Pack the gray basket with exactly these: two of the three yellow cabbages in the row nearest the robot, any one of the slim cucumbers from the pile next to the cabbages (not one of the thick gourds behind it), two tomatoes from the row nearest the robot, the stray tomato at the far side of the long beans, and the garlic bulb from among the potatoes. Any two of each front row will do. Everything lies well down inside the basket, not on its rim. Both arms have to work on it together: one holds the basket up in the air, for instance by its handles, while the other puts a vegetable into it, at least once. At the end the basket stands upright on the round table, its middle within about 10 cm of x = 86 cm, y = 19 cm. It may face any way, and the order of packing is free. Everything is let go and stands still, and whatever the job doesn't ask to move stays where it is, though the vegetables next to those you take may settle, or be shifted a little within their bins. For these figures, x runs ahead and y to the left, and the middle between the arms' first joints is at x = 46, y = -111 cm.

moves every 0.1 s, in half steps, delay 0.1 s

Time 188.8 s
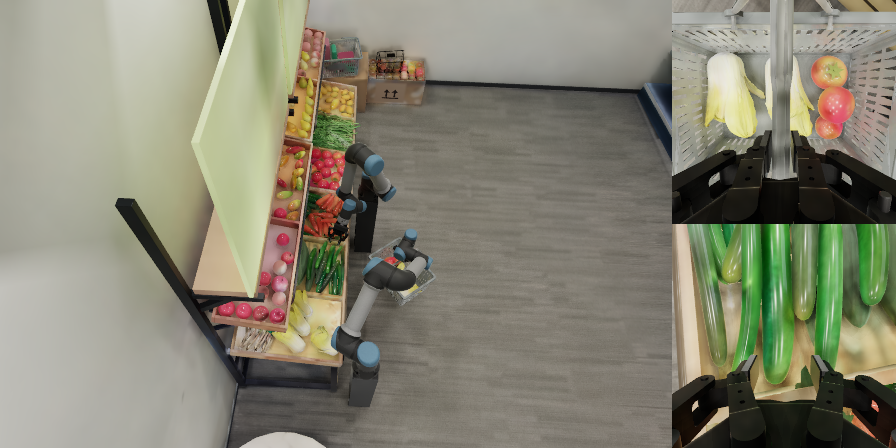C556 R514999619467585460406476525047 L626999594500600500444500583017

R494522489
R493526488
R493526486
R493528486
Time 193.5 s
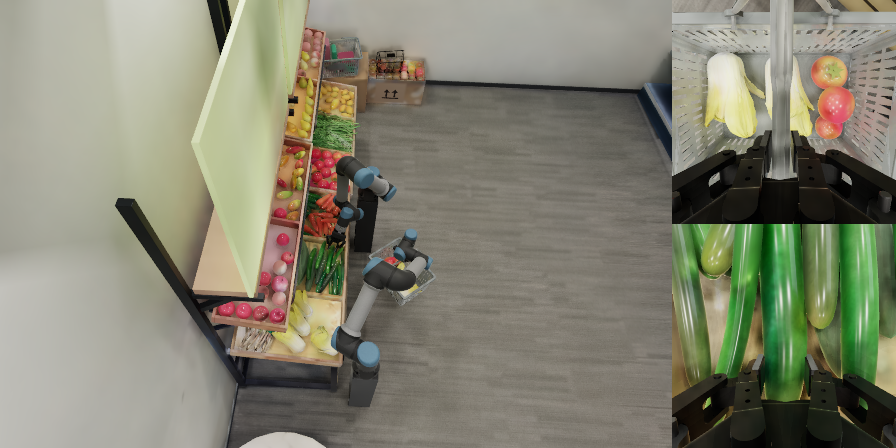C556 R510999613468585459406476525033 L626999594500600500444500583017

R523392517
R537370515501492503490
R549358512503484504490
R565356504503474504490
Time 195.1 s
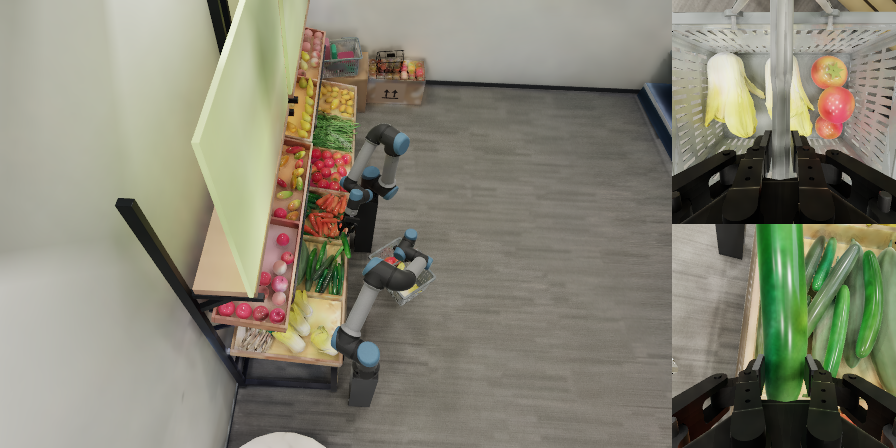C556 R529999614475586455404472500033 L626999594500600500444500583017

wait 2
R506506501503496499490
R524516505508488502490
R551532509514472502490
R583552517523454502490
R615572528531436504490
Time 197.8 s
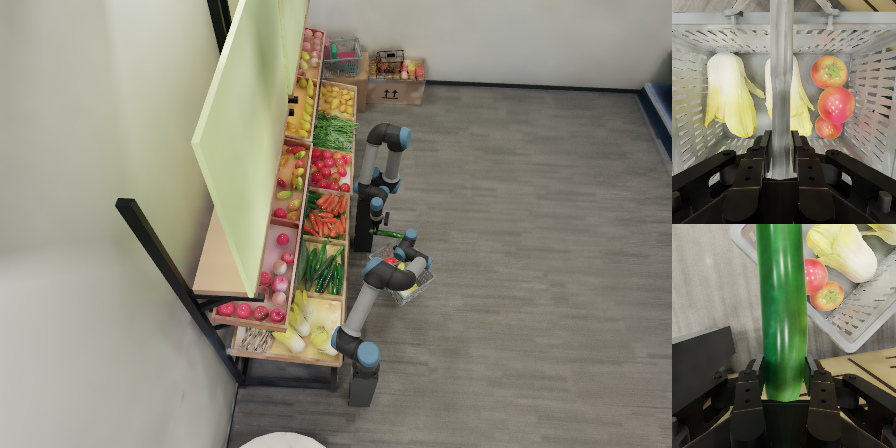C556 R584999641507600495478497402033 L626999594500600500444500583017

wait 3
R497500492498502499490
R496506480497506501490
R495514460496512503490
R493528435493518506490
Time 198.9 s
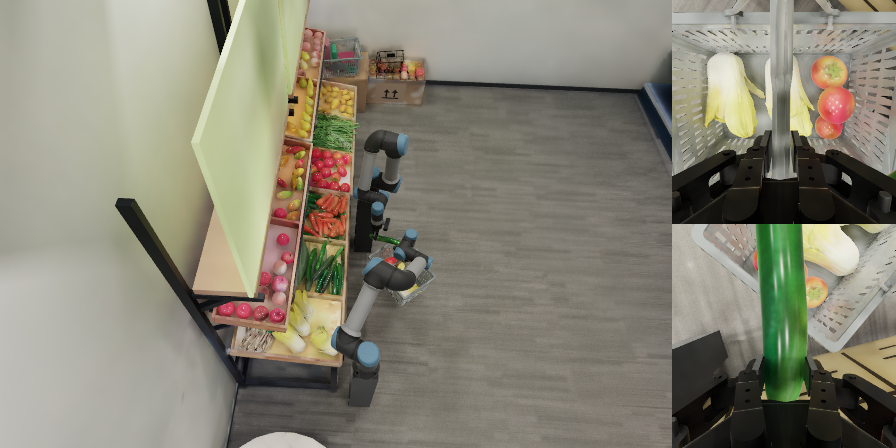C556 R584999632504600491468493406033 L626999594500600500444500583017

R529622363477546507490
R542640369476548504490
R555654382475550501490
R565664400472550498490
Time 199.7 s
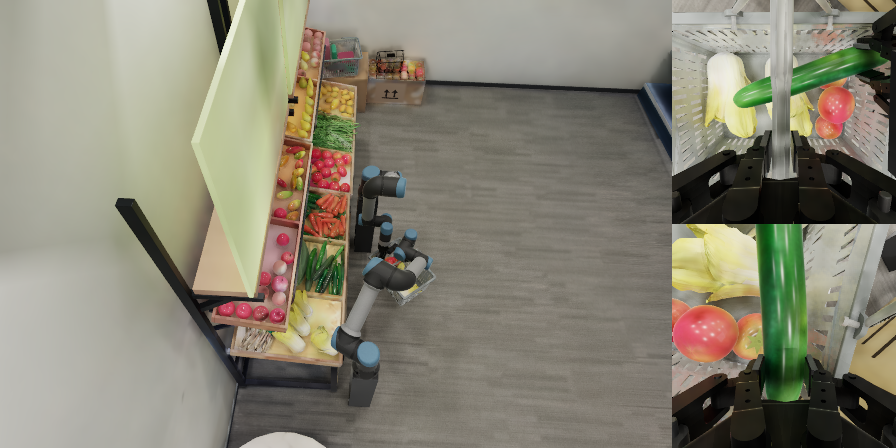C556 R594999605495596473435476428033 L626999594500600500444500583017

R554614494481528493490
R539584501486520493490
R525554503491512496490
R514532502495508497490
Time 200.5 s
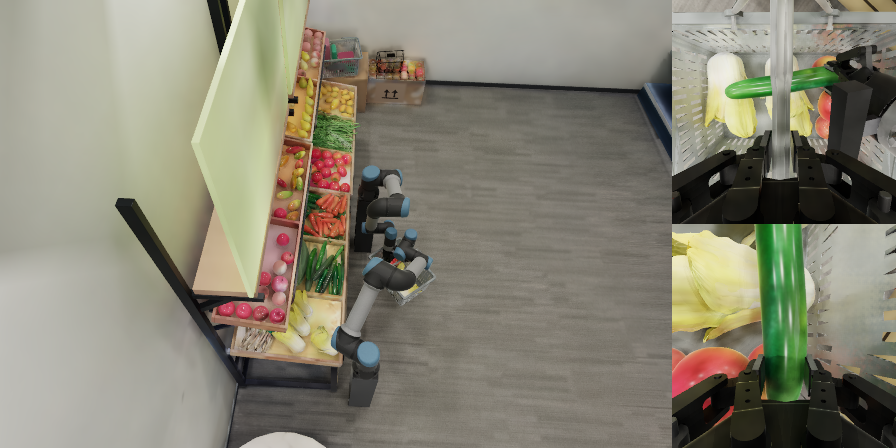C556 R603999604494593465424473441033 L626999594500600500444500583017

hold
R499500497500500500517
R498500499500500500517
R500500500500500500517
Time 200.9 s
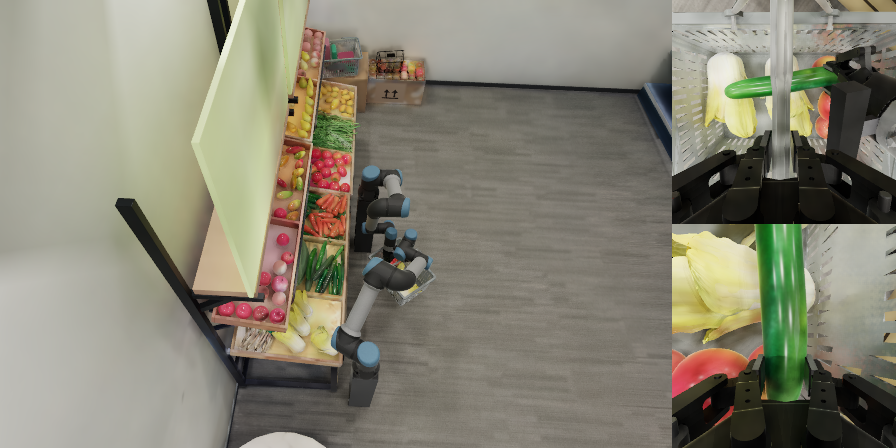C556 R603999604494593464424473441033 L626999594500600500444500583017

R500500500500500500517
R500500500500500500515
hold
hold
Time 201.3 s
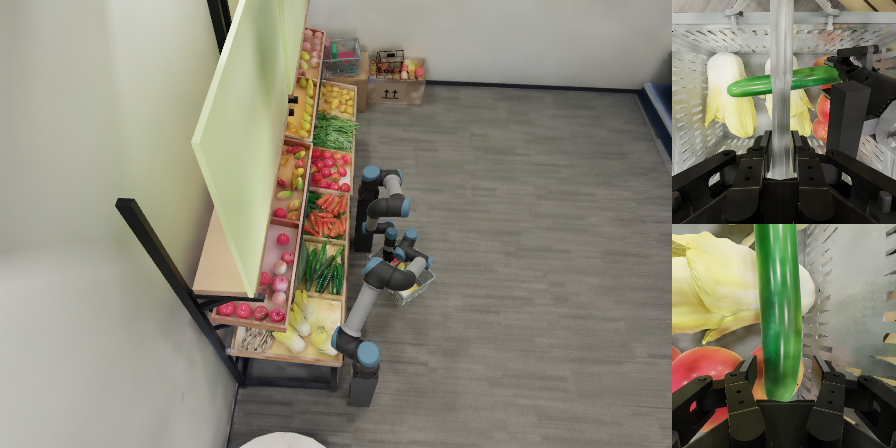C556 R603999604494593464424473441050 L626999594500600500444500583017

hold
hold
hold
hold
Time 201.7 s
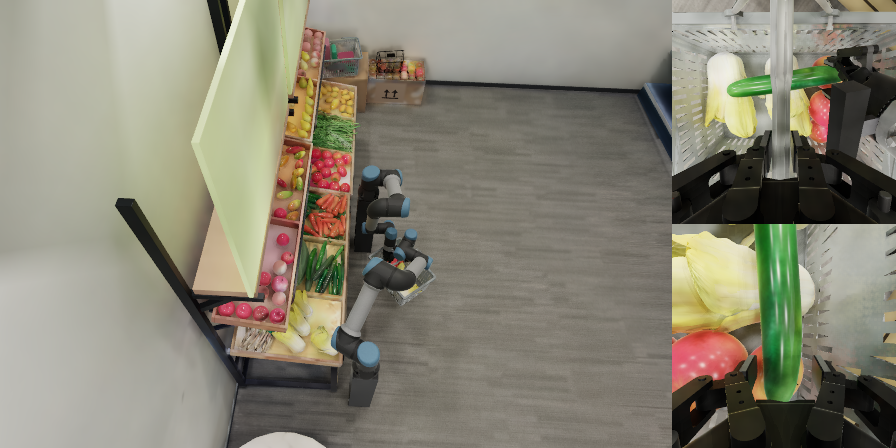C556 R603999604494593464424473441050 L626999594500600500444500583017

hold
R501480507
R499460515500498500500
R495422533503492499500
R493390548505486498500
R480372566511474501500
R467362579515464501500
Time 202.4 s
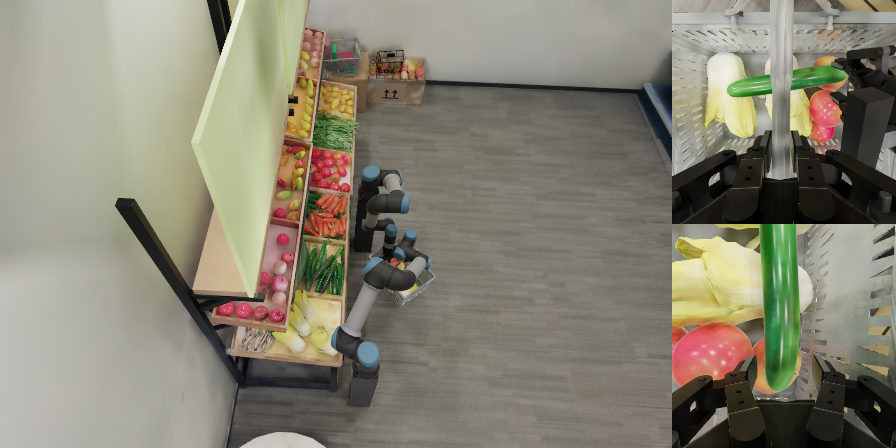C556 R602999607495594465425473439050 L626999594500600500444500583017

R458360589521456503500
R450360596522452504500
R449362600525448503500
R448362601525446503500
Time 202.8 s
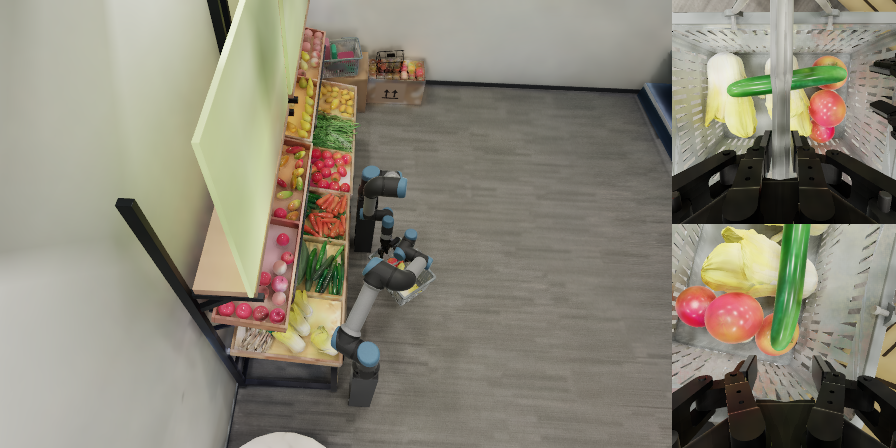C556 R598999617499596472437478425050 L626999594500600500444500583017

R448364601525446503500
R447364603525446503500
R447364603525446503500
R447364603525446503500
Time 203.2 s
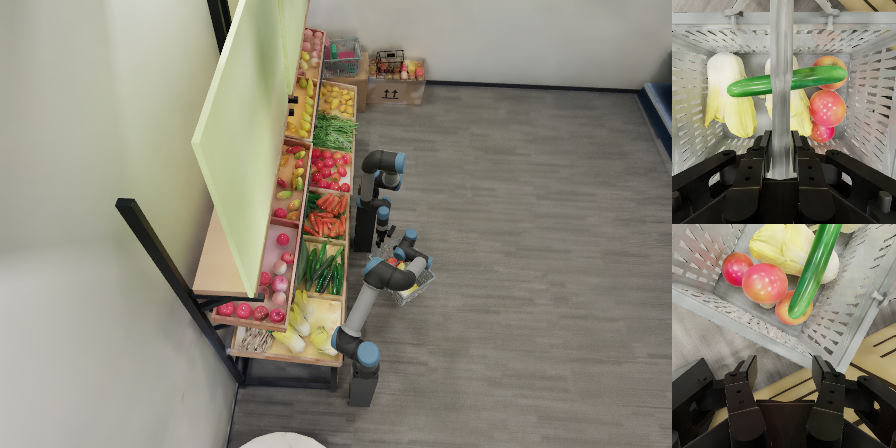C556 R591999629503599483456486411050 L626999594500600500444500583017

R460398581519458502500
R474430556513472501500
R486460535506484501500
R493480519504492502500
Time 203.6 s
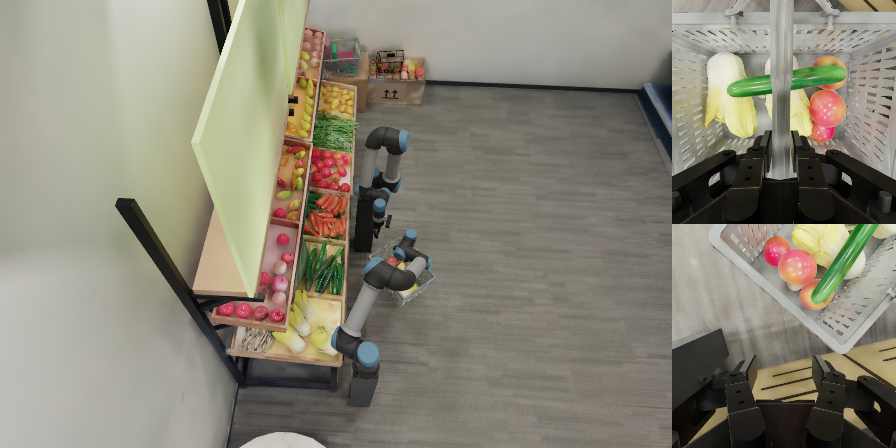C556 R586999638504600492473493404050 L626999594500600500444500583017

R498492510
R499496506
hold
hold
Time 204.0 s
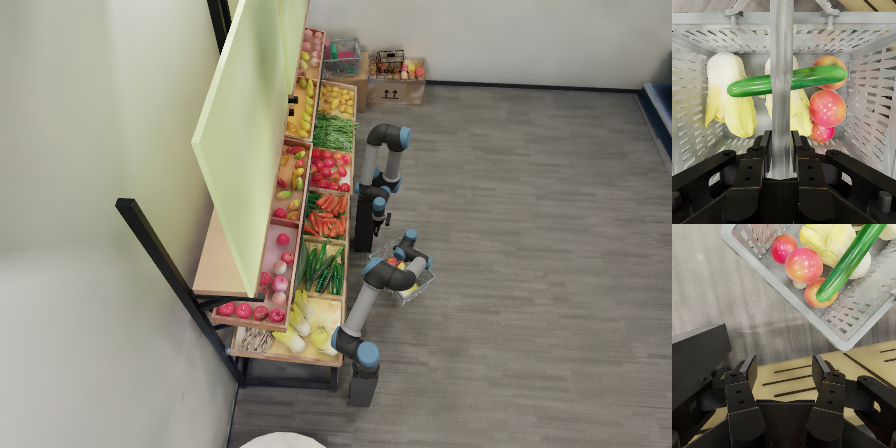C556 R585999640503600493476494403050 L626999594500600500444500583017

hold
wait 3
L511500496
L542500482500506500490
L590498459500514500490
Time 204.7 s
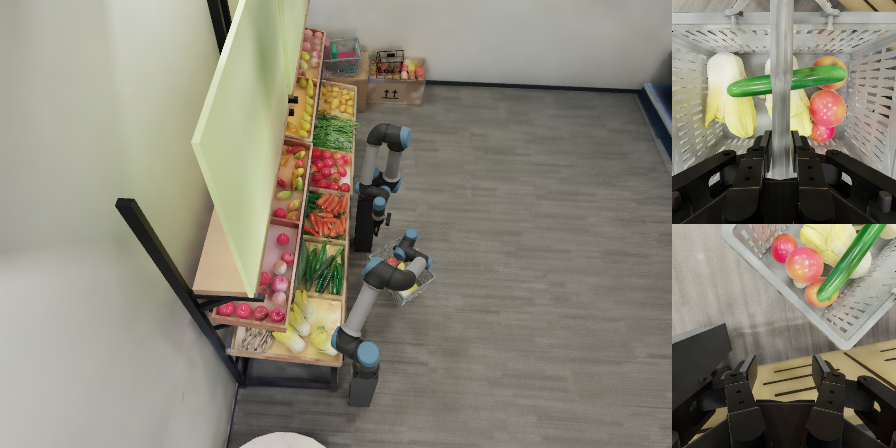C556 R585999640503600493476494403050 L626999593500600500444500583017

L648496426500524500490
L707492385500536500490
L678492400500530500490
L715490363500540500490
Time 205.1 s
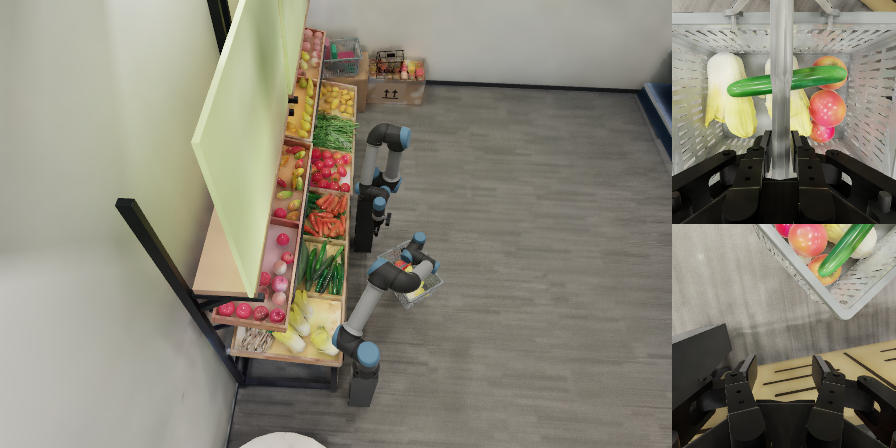C556 R585999640503600493476494403050 L641999586500600500451500587017

L749488319500548500490
L706488345500540500490
L742486291500548500490
L679488337500536500490
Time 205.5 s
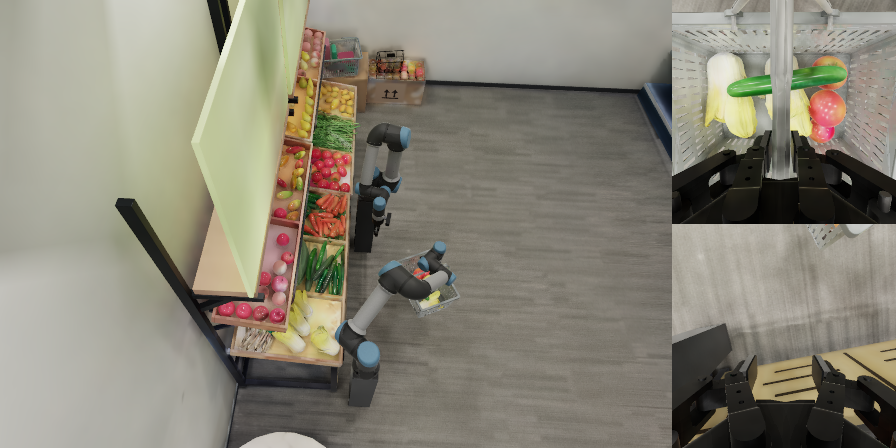C556 R585999640503600493476494403050 L668999568500600500467500594017

L716486277500548500490
L662488324500536500490
L699486251500550500490
L650488303500538500490
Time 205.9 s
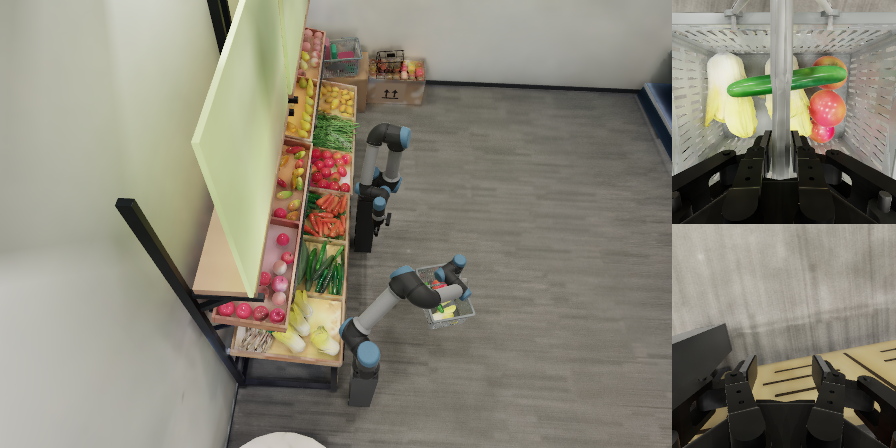C556 R585999640503600493476494403050 L692999546500600500484500599017

L681486225500550500490
L634488280500540500490
L657484200500552500490
L616486263500540500490
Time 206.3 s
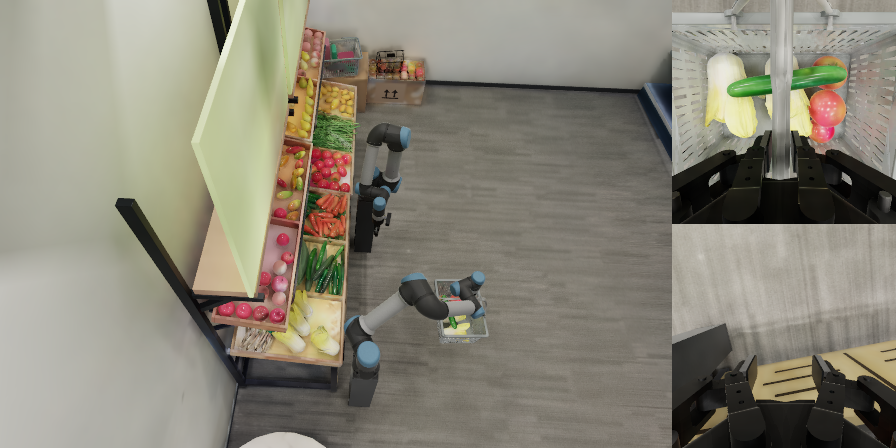C556 R585999640503600493476494403050 L712999517499600500503500600017

L629484180500554500490
L593488250500542500490
L596486169500554500490
L568488243500540500490
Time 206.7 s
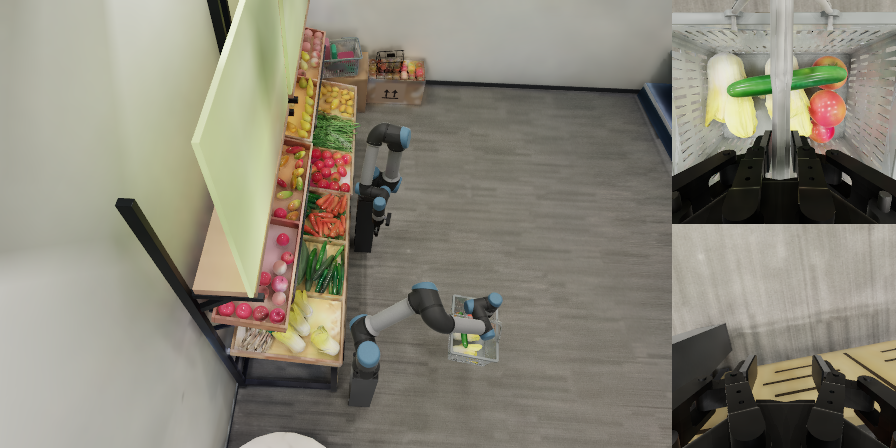C556 R585999640503600493476494403050 L727999484499600500522500597017

L562486167500552500490
L540488240500540500490
L530484169500552500490
L516488245500540500490
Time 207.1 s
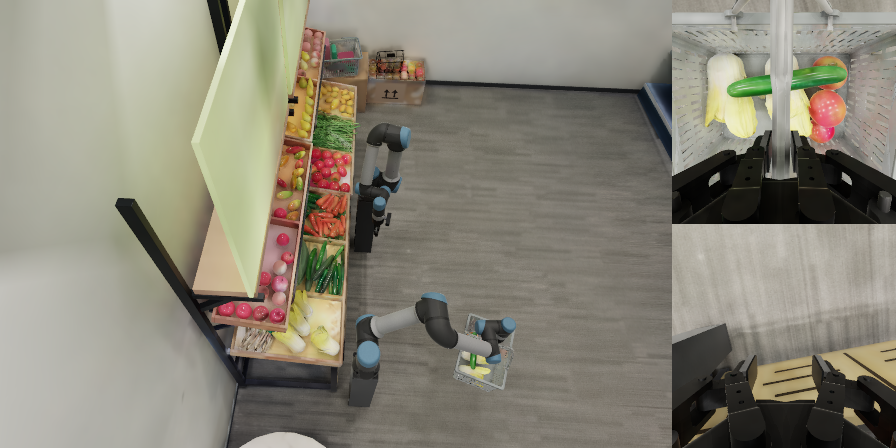C556 R585999640503600493476494403050 L735999449499600500541500591017

L498486181500550500490
L492488255500538500490
L470486198500548500490
L471488272500536500490
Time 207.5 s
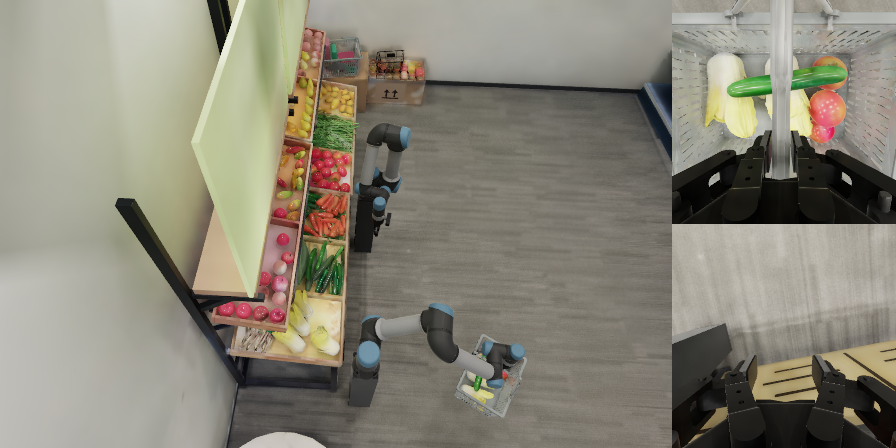C556 R585999640503600493476494403050 L737999415499600500557500582017

L449486224500544500490
L455490291500534500490
L433488252498540499490
L413488234498544499490
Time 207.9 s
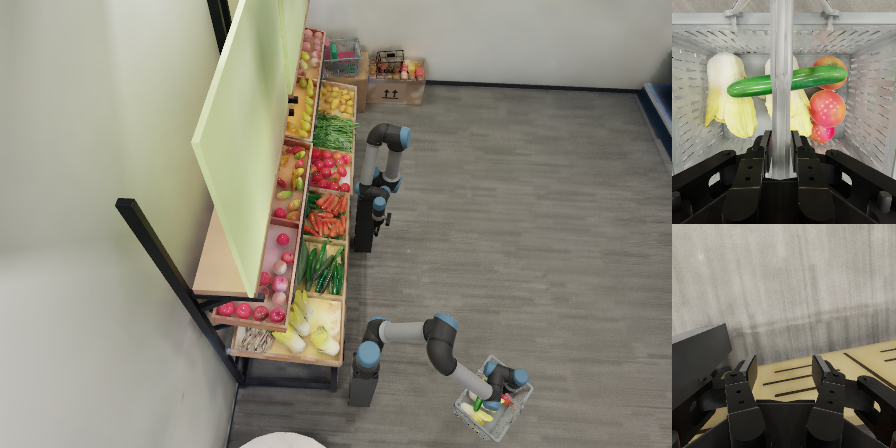C556 R585999640503600493476494403050 L732999385499600500570500571017

L426488286498536499490
L415488281500536500490
L413488300501534498490
L414490320501530498490
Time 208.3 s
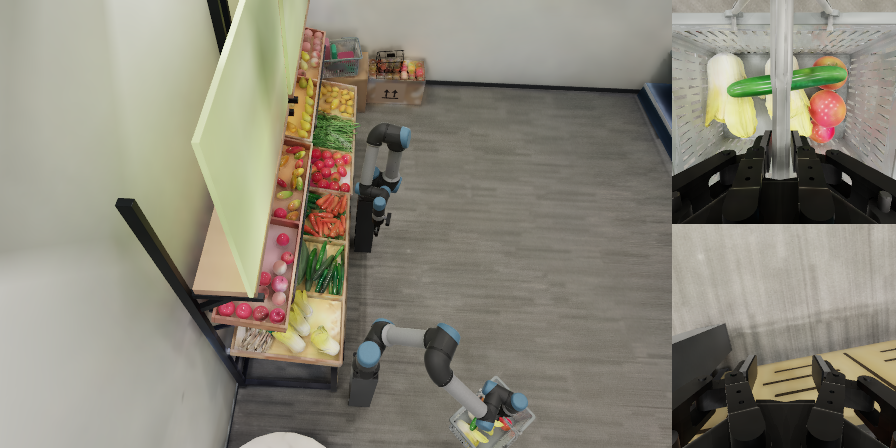C556 R585999640503600493476494403050 L723999357499600500581501559017

L428492358500524500490
L449492405500516500490
L469494443500510500490
L482494472
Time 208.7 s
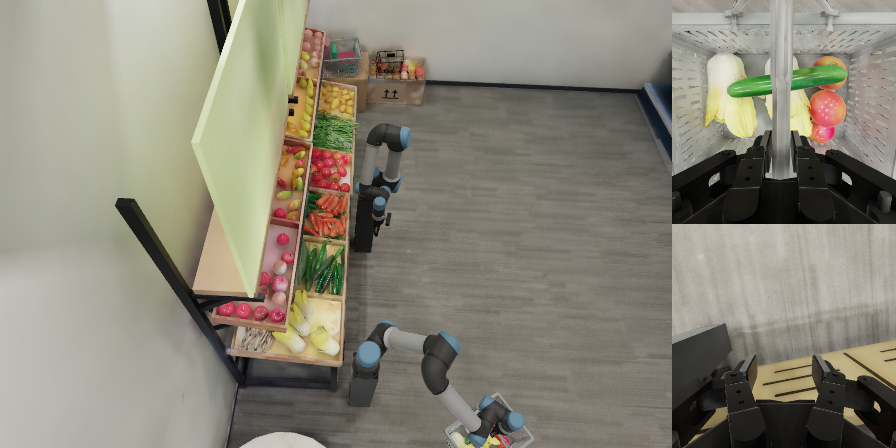C556 R585999640503600493476494403050 L715999339499600500587500550017

L491494487
L496494494
L497496496
L498496499
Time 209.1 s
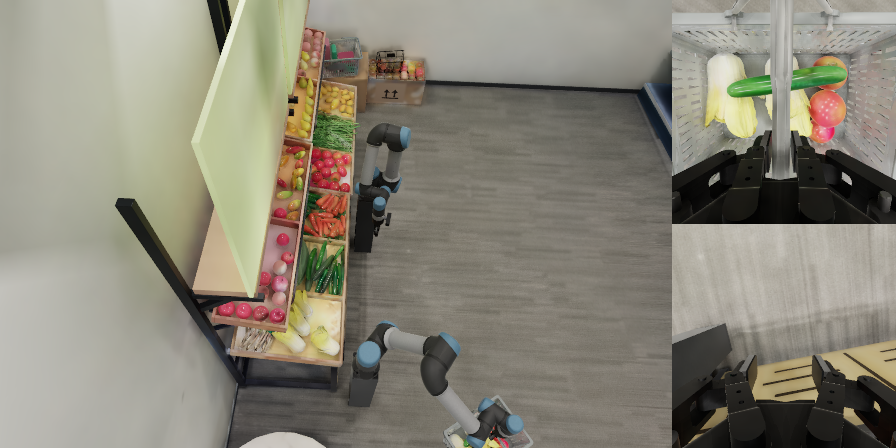C556 R585999640503600493476494403050 L713999336499600500587500549017

hold
hold
hold
L495500491500502500490
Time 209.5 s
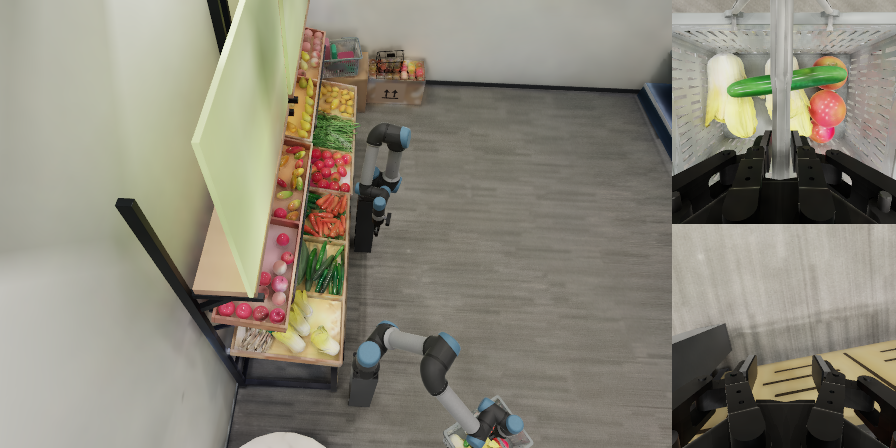C556 R585999640503600493476494403050 L713999336500600500587500549017

L483500461500506500490
L458498416500516500490
L426496361500526500490
L387494303500536500490
L343494251500546500490
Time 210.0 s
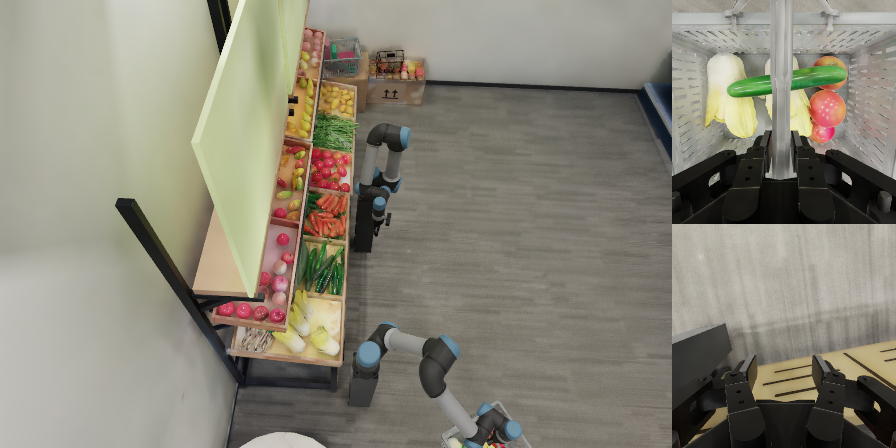C556 R585999640503600493476494403050 L708999328500600500590500544017

L365496295500538500490
L325498267500546500490
L365500330500534500490
L313500292500544500490
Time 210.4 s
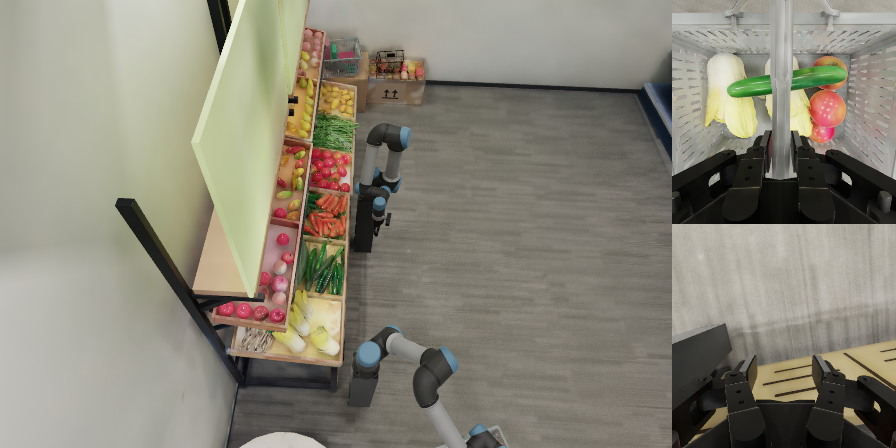C556 R585999640503600493476494403050 L691999301500600500596500527017

L352502344500534500490
L284500301500546500490
L329502347500536500490
L254500309500550500490
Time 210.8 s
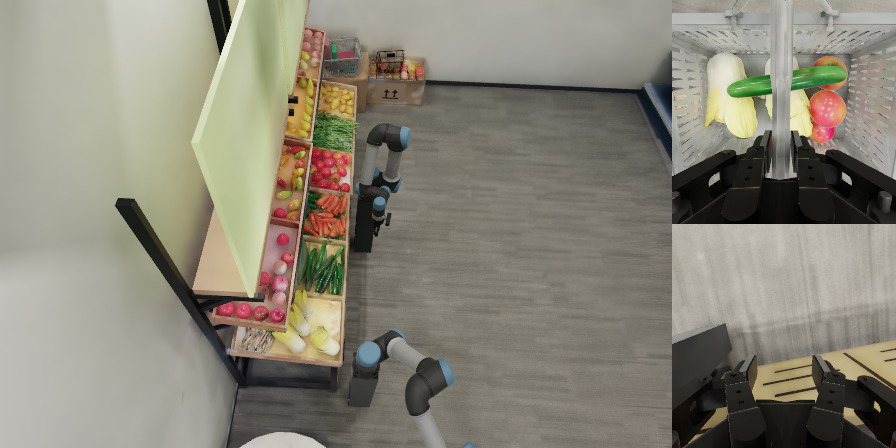C556 R585999640503600493476494403050 L671999279500600500599500511017

L305502355502538501490
L224500326502552501490
L281502368502540501490
L199498347502554501490
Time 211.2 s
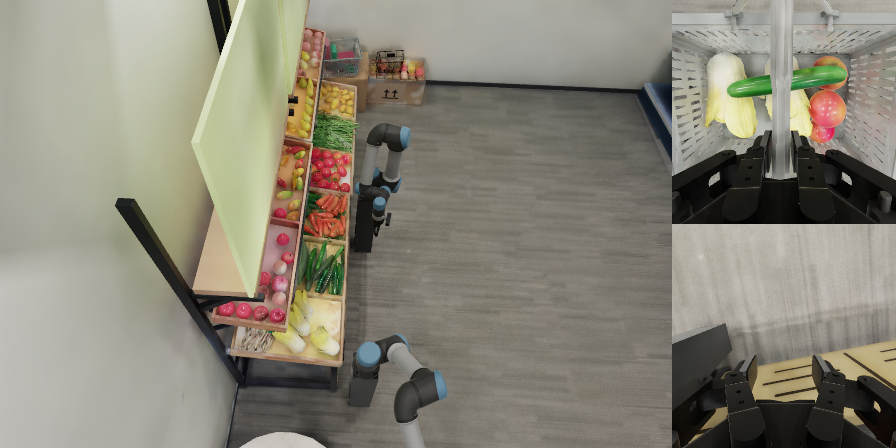C556 R585999640503600493476494403050 L644999259500600500600500493017

L262500386500542500490
L177498374500554500490
L246502409500542500490
L309504436500530500490
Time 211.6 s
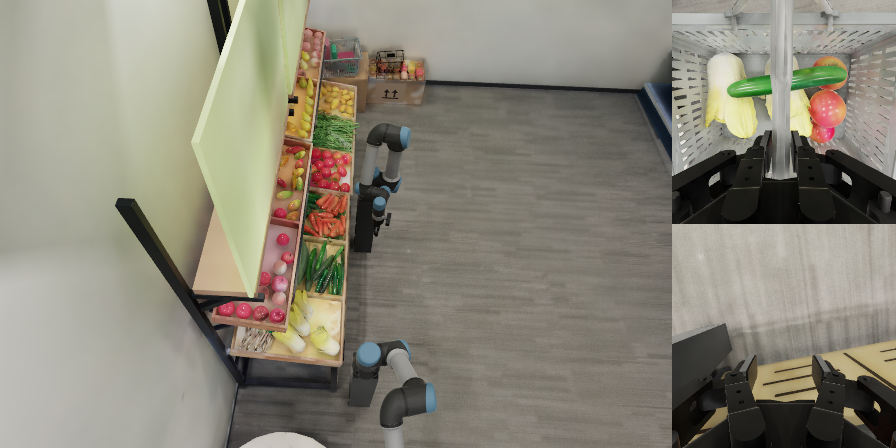C556 R585999640503600493476494403050 L612999243500600500596500473017

L237502434502542501490
L295504452502532501490
L190500449502548501490
L250502464502538501490
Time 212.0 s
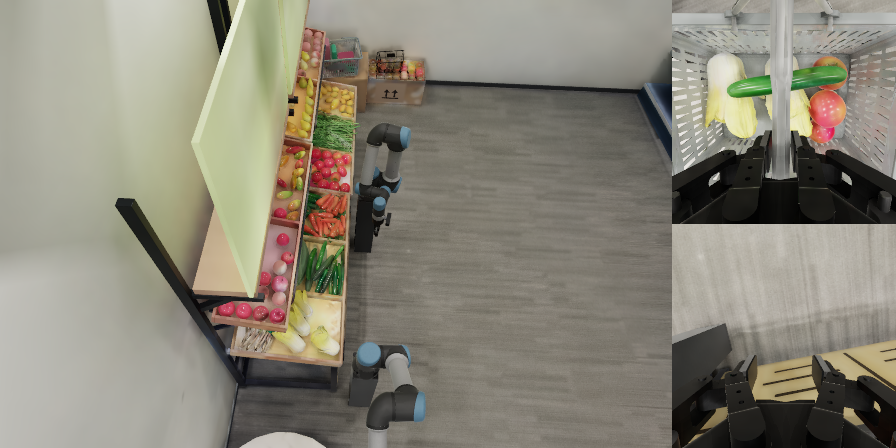C556 R585999640503600493476494403050 L583999235500600500591500458017

L167498476500552500490
L239500485500540500490
L170498506500550500490
L247502511500538500490
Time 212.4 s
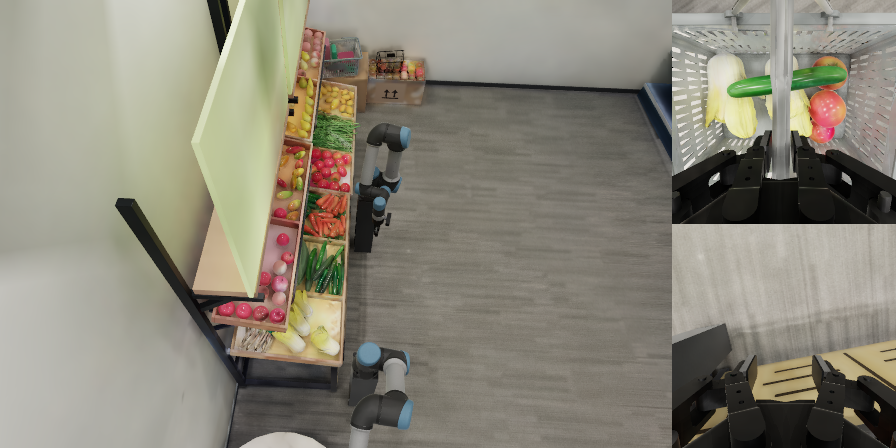C556 R585999640503600493476494403050 L549999231500600500581500442017

L188500534500548500490
L262502531502536501490
L211500556502544501490
L279502546502534501490
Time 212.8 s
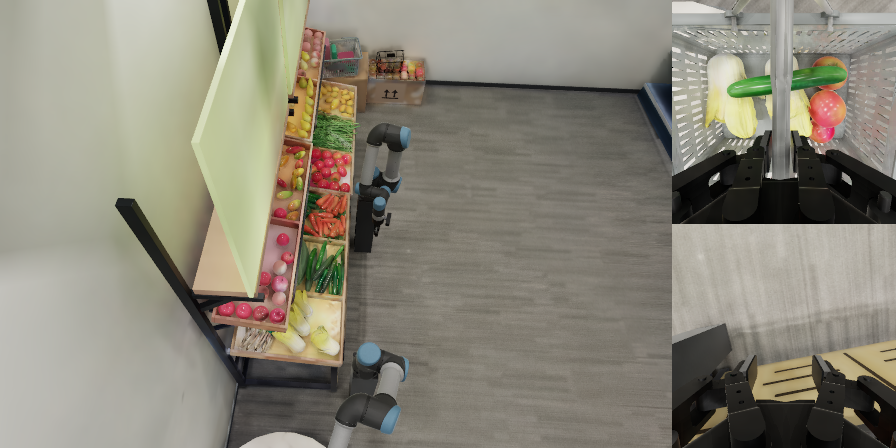C556 R585999640503600493476494403050 L515999234500600500570500428017

L239502571500540500490
L303504557500530500490
L273502579500536500490
L263502594501538498490
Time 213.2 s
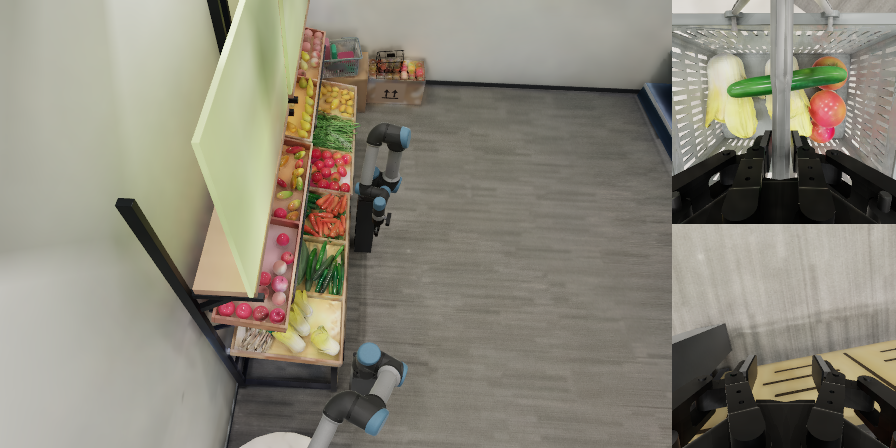C556 R585999640503600493476494403050 L486999241500600500558500419017

L313504578501530498490
L317504584501530498490
L343504579500526500490
L374506565500522500490
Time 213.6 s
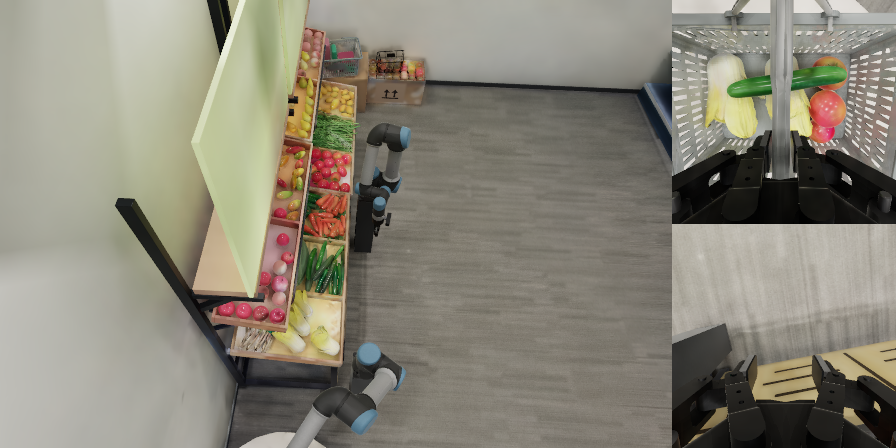C556 R585999640503600493476494403050 L462999251500600500546500411017

L412506545500516500490
L447508528502510501490
L472508513
L486508507
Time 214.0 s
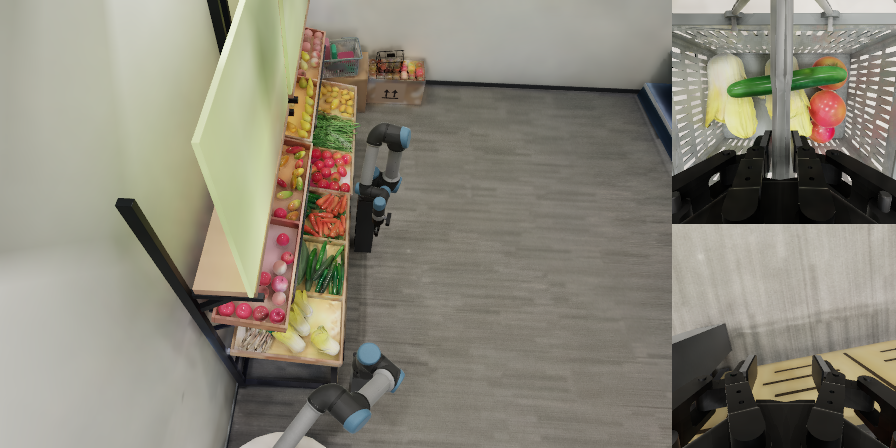C556 R585999640503600493476494403050 L450999257500600500540500408017

L493508501
L496510500
L498508499
L498508499
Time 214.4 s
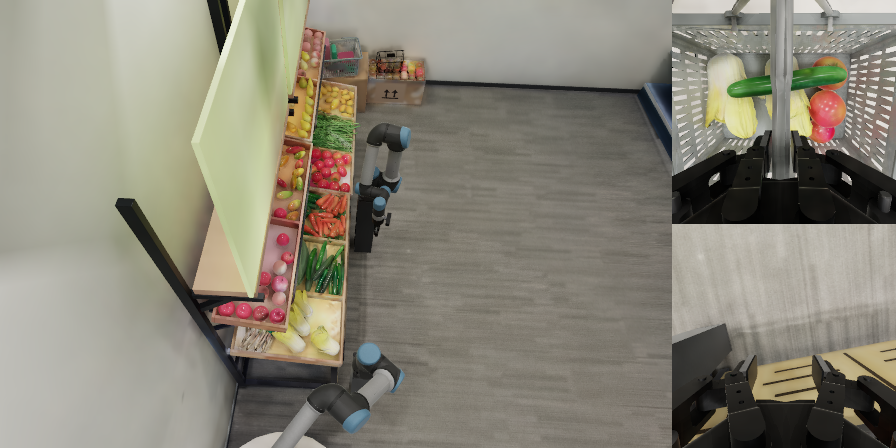C556 R585999640503600493476494403050 L448999258500600500539500408017

L500504500
hold
hold
hold
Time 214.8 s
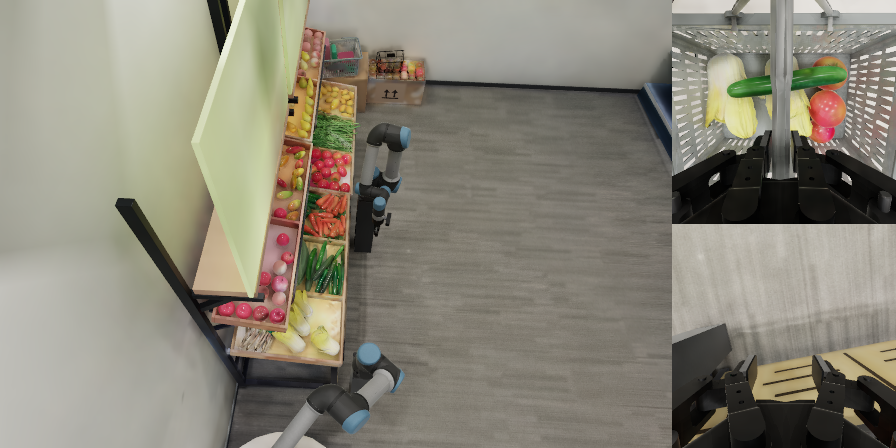C556 R585999640503600493476494403050 L448999258500600501539501408017

L500522500
L500568500
L500590500
L502582501
L502560501
L502536501
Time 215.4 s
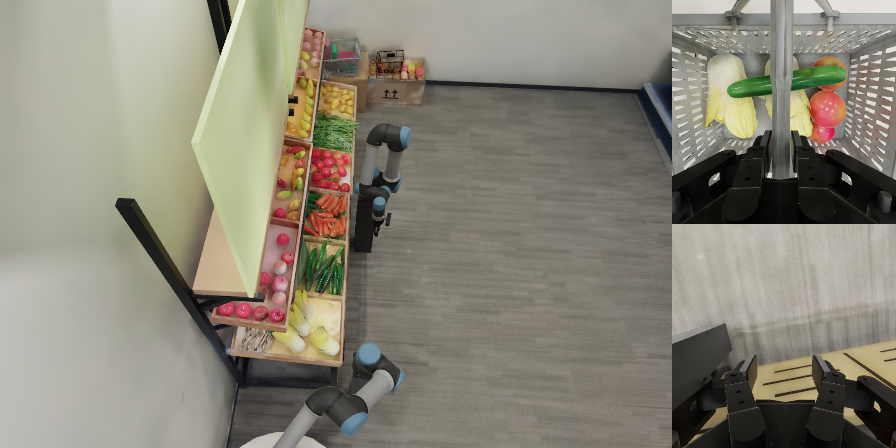C556 R585999640503600493476494403050 L448999258499600500539501408017

L502520501
L502510501
L503508504
L503506504
